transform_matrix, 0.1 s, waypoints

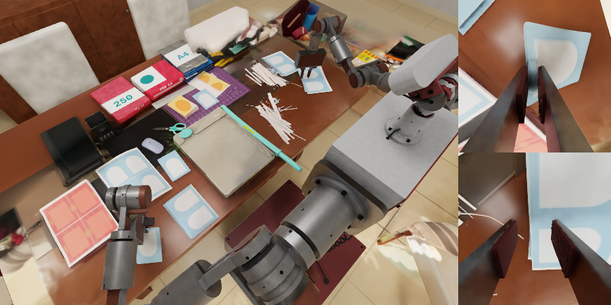R 574 -611 54, -2 -1 -100, -56 -83 2, 33. L 408 560 100, 0 0 -100, -81 58 0, 8. Camera 5 505 1043, 40 -36 -84, -67 -74 1
right matrix: 0.831 -0.556 -0.021 0.574 -0.556 -0.831 -0.006 -0.611 -0.014 0.016 -1.000 0.054; gripper: 0.033
left matrix: -0.581 -0.814 -0.004 0.408 -0.814 0.581 -0.003 0.560 0.005 0.002 -1.000 0.100; gripper: 0.008

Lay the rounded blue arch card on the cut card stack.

right matrix: 0.836 -0.549 -0.020 0.574 -0.549 -0.836 -0.001 -0.610 -0.016 0.012 -1.000 0.054
left matrix: -0.580 -0.815 -0.008 0.423 -0.815 0.580 0.000 0.509 0.004 0.006 -1.000 0.088; gripper: 0.000
